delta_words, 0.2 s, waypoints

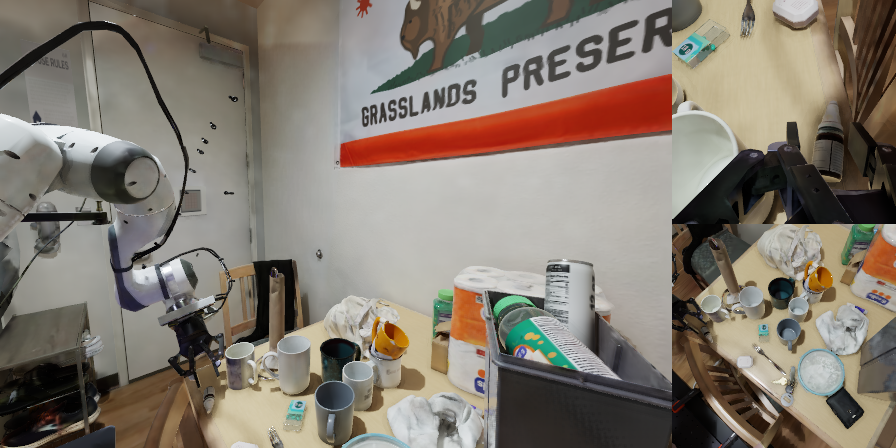R -326 475 634, 56 63 -54, -80 22 -56, 42. Camera 534, 0 12 99, 100 0 0

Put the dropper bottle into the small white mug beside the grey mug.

R left 3 down 21 away 6 tipaway 2 cw 1
